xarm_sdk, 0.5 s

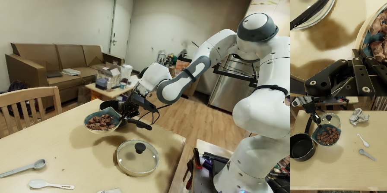R 554 -70 137, 34 25 -90, 74 52 43, 5. Camera 287 525 572, 25 -88 -40, -92 -35 20
arm.set_servo_cartesian([554.3, -69.5, 137.5, 154.6, -0.4, 125.5])
arm.set_gripper_position(51)

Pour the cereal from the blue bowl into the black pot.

arm.set_servo_cartesian([603.0, -183.5, 181.4, 147.1, 0.0, 154.6])
arm.set_gripper_position(4)
